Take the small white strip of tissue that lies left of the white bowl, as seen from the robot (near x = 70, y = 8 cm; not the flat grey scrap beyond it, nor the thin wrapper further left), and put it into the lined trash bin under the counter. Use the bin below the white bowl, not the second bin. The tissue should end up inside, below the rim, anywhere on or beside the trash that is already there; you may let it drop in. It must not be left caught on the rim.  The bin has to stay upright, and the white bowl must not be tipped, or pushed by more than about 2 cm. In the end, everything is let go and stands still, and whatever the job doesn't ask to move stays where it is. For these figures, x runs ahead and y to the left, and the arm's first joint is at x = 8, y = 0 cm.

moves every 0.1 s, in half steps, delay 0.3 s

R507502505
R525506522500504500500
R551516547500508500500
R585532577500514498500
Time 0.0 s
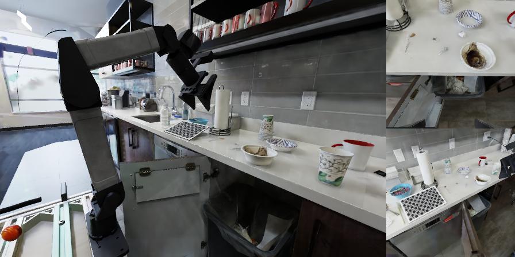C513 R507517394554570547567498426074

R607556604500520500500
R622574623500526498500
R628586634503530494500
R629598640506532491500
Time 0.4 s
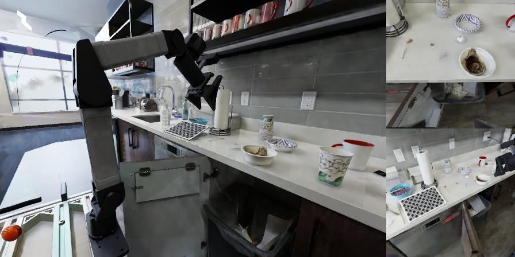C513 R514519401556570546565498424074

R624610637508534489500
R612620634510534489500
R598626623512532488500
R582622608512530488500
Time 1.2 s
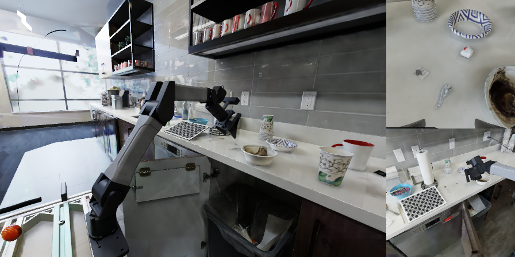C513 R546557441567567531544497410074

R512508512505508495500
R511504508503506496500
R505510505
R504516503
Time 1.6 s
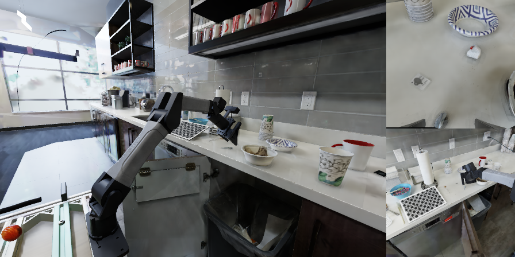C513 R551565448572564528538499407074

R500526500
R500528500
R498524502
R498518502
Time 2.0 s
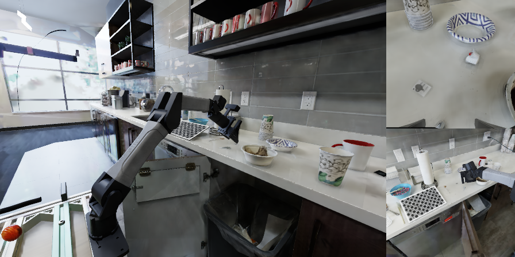C513 R552563449574561529536500407074

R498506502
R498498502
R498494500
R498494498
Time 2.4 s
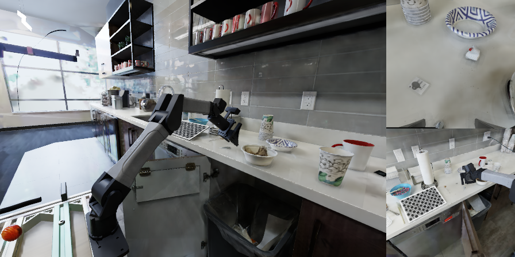C513 R552567449573563527535499406074

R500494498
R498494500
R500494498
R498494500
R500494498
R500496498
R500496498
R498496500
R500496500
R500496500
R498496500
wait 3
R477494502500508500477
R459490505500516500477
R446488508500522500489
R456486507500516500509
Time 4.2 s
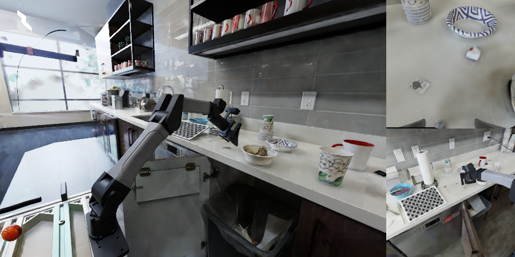C513 R552567449573563527535499406068

R465480501502518498500
R481474493503518496500
R485476490503518496500
R487478490503516496500
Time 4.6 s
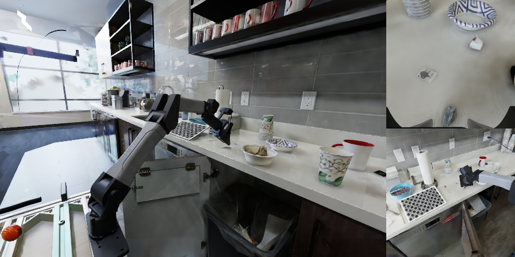C513 R543568453574564521530498405052

R489480492503516496500
R482482497502512498500
R481482503502512498500
R482490501502510498500
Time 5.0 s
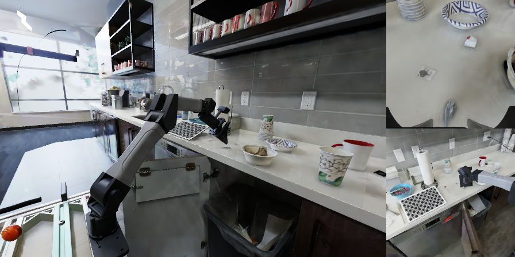C513 R541566452576563516522497403052

R488500498500510500500
R495514493498506502500
R499514492496504501500
R503512494
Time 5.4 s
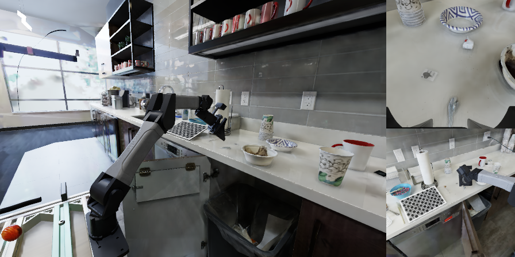C513 R538562453578561514518500402052

R503512494
R503512496
R502512498
R502512498
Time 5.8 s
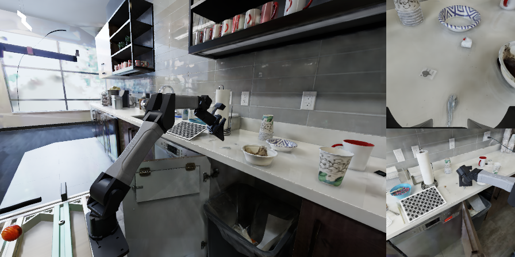C513 R537562453578562513517499401052

R502512500
R502512500
R502512500
R502510500
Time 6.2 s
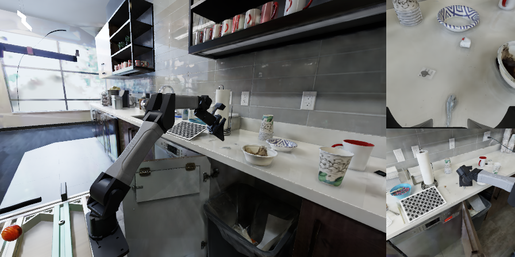C513 R537562452578562512516499401052

R502508500
R502504500
hold
hold
hold
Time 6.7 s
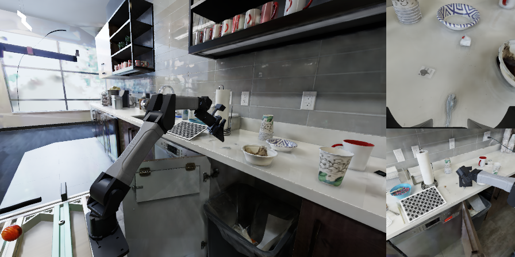C513 R537563452578562511516498401052

hold
R506500501
R510504502
R512506504
R511510506
R515510505
R518506503
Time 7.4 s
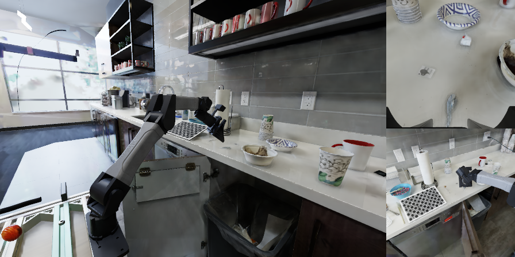C513 R537564453578562511516498401052

R520504503
R522504504504500499500
R519504505
R519504507
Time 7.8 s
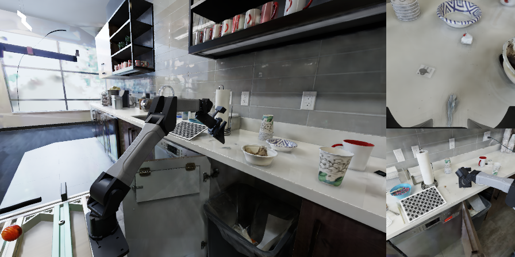C513 R538566453577562510516497401052

R519506509
R518504511
R519504509
R519506509
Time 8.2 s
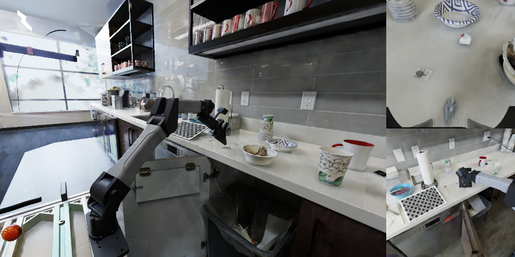C513 R540568453578562510514498401052

R515506508
R515508508504496501500
R513510510504494501500
R510510512504494501500
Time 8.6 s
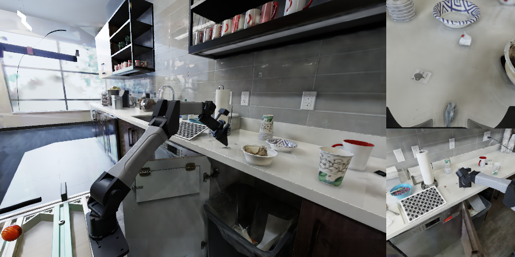C513 R542569453578562509513498401052

R509512509504494501500
R507520509
R505526507
R504526503
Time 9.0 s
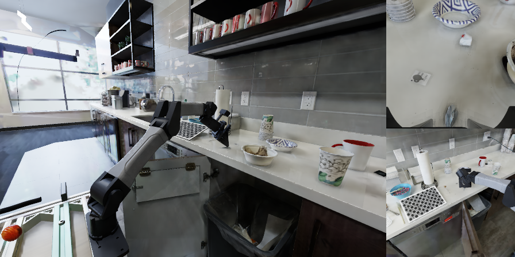C513 R544570453578562510513499401052

R504524503
R504522503
R503518505
R502518502
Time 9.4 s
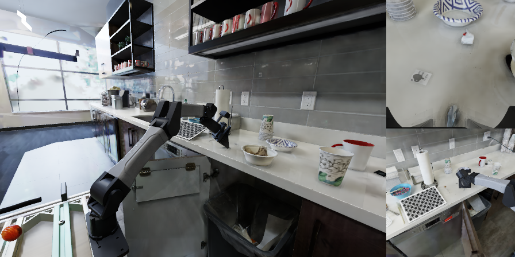C513 R544573454578562510514499401052

R500500500500500500500
R500500500
hold
hold
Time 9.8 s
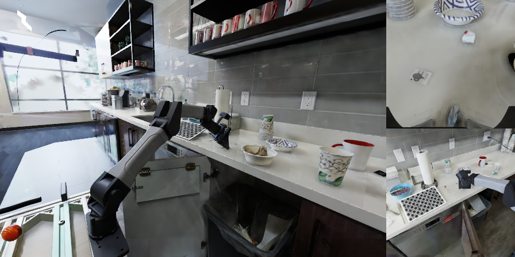C513 R545574454578561511514500401051

R498504498
R498504498
R500502498500500500460
R500500500500500500460
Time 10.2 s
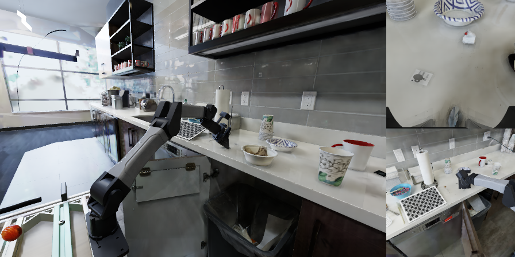C513 R545574454579561511514500401051

R500500500500500500462
R500500500500500500484
R500500500500500500490
R500500500500500500490
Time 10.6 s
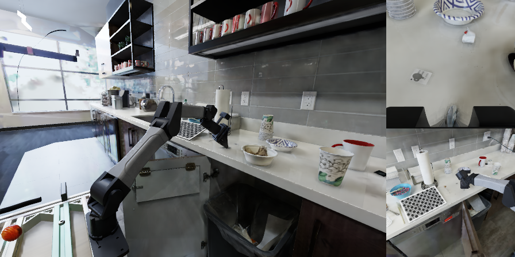C513 R545574454578561510514499401013

R500500500500500500490
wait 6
R498484498
R498468498
R487448490
R479434480
R463436466
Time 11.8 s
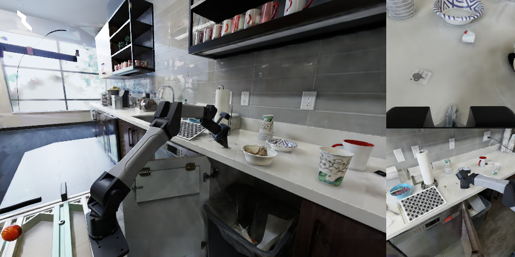C513 R544573454578562510514499401010

R453418454
R465414466505500497490
R478420486511500492490
R488442500511500492490
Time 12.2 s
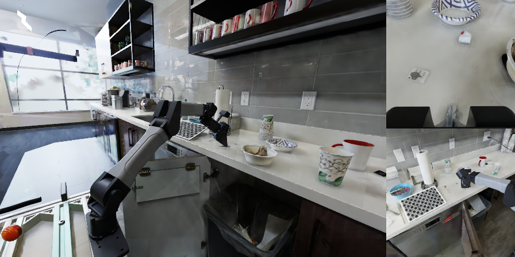C513 R542571451577564508514496401010

R489466502507500495490
R491472505507500497490
R493472505507500495490
R493472503507500497490
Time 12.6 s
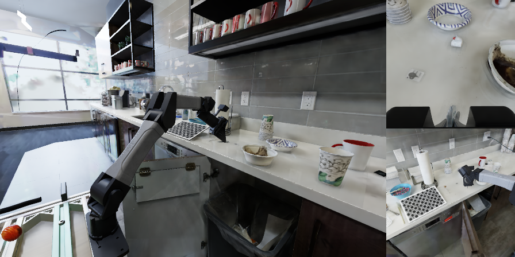C513 R540564447577563508513497401010

R496472501505500497490
R500474502505500497490
R500482500
R502488500
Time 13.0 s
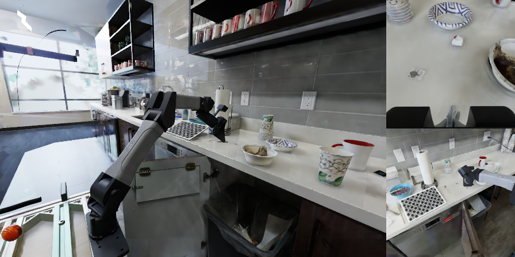C513 R539563448577563509513497401010

R502494500
hold
hold
R493498491500490498490
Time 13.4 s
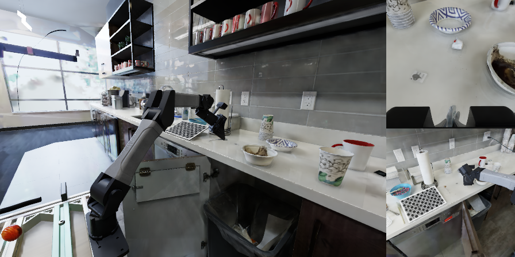C513 R539561448578562510513499401010

R485500479500482498490
R472500463500466498490
R470494463504454499490
R469492469507446497490
R477492470509442495490
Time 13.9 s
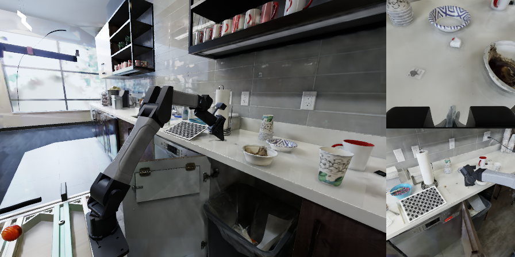C513 R536561444578562511517497401010

R478502470507440495490
R473512469505438497490
R472526471503436496490
R470536471503436496490
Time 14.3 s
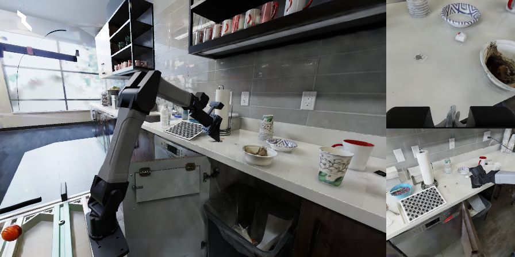C513 R530559434573562529538499407010

R479554468503446496490
R483568467503458496490
R490562476503468496490
R499570484503480496490
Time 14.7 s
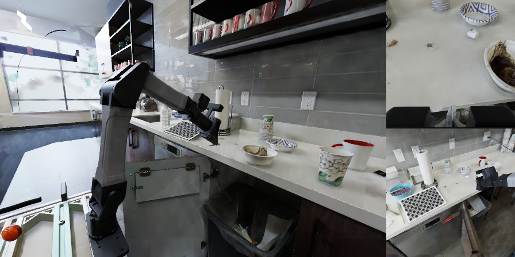C513 R526562426564561547559500419010

R508572487505490495490
R517582484505496493490
R514572488
R518584487500500498490
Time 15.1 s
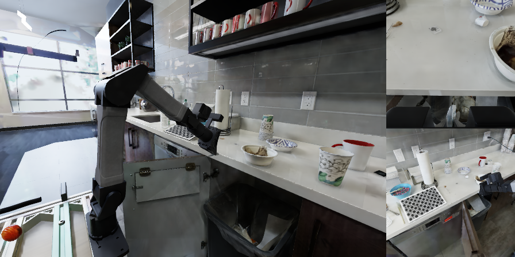C513 R525572420558560555568501427010

R519596483500500500490
R520612477500502500490
R512598478
R512596478498500502490
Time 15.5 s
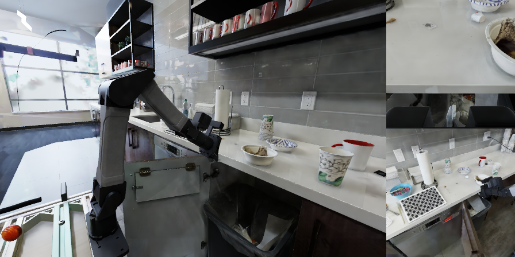C513 R527579418562556556567500426010

R515588480500500498490
R520600477503502496490
R510592475
R506594475498500502490
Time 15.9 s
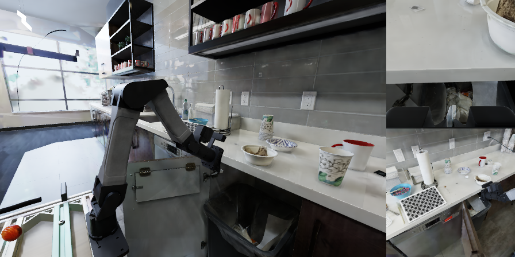C513 R530591415563556554564501423010

R510590477500500500490
R516598476500502498490
R506588475
R504590472498502502490
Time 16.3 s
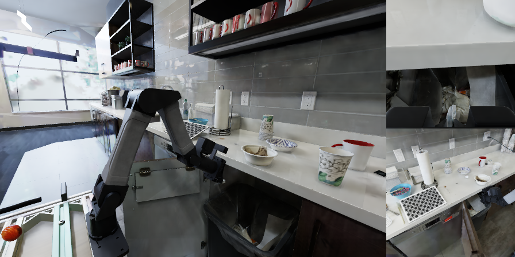C513 R533602412566555552562501421010

R510588475500502498490
R517602472502504498490
R510586473
R525576486500502498490
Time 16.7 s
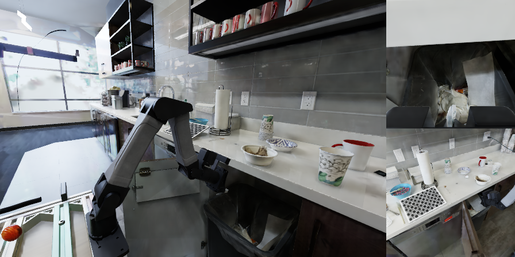C513 R536613409568554550559501420010

R540564502503502496490
R551574508
R531570497
R529572497495500505490
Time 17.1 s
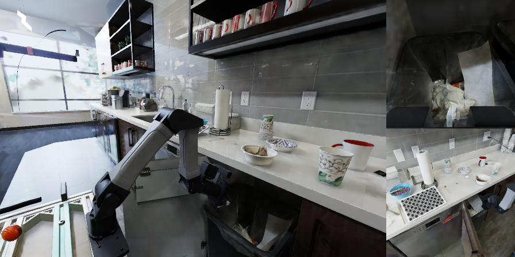C513 R538625406569554548556501417010

R535572508495498507490
R549578520494498509490
R527576506492498513490
R518588499487498518490
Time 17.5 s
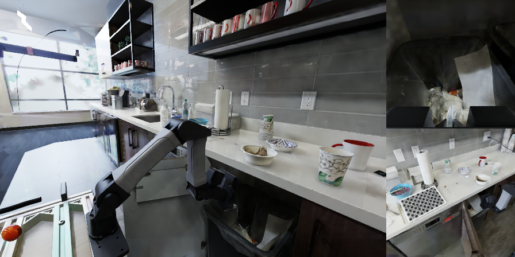C513 R547631409572551547555501416010

R516598501484496522490
R531606511484496522490
R514596500487496520490
R509602495484496522490
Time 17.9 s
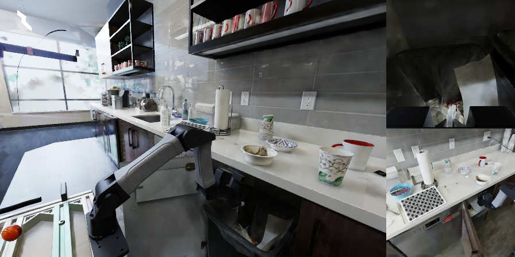C513 R558634416574548548554501416010

R503610492484496524490
R509616497484496524490
R501612494484496524490
R490602486484496524490
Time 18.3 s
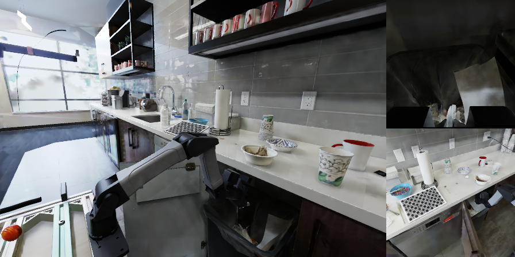C513 R567638421573549547554501416010

R482598483484496524490
R481594481486496522490
R479592480487496520490
R477592478487496518490
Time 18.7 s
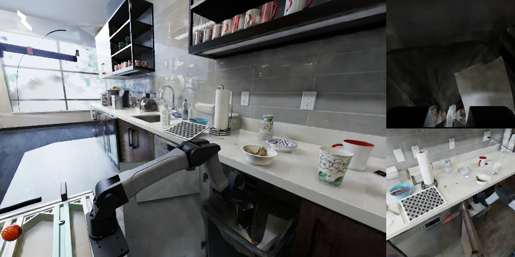C513 R573644425572553546554501416010

R475590478487496518490
R477588478489496518490
R477584478489496518490
R477580478489496516490
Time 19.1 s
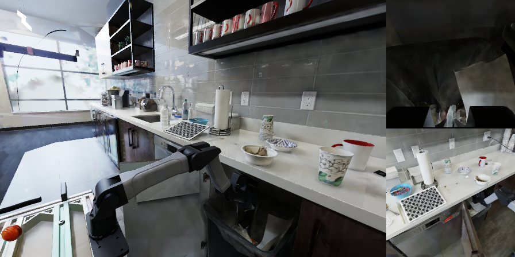C513 R575647426570555545554501416010

R474576475489496516490
R470574475490496515490
R468572473492496515490
R470572473492496515490
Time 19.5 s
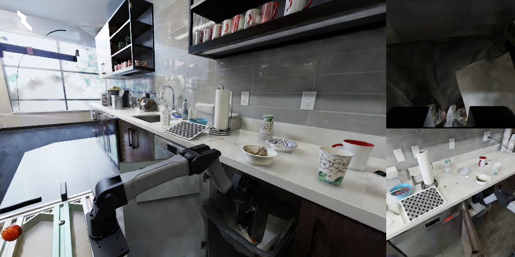C513 R576649427569556545554501416010

R470572473492496515490
R470572473492496515490
R472564475492496513490
R479544482492498509490
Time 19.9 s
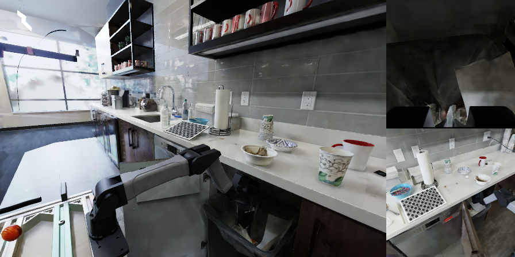C513 R576649427569557544554501416010

R491514494
R501492504
R505486507
R505486507
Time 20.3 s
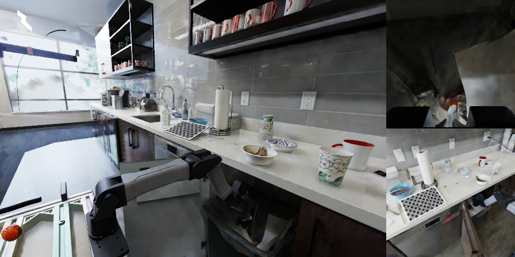C513 R572659423564564542554501416010

R505486507
R505488507
R505488505
R505488505
R506488503
R506490503
R504490501
R504490503
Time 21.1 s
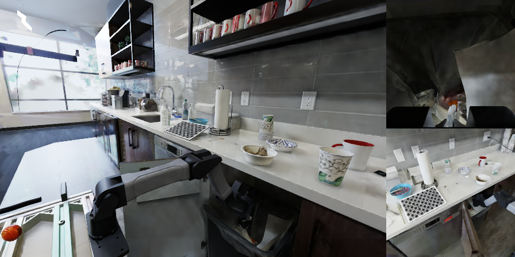C513 R572659423564564542555500416010

R504492503
R506490503
R506490501
R506490501
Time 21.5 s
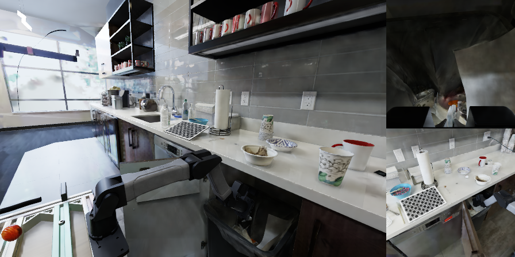C513 R572659423564564542555500416010

R506490503
R504492503
R502496502
hold
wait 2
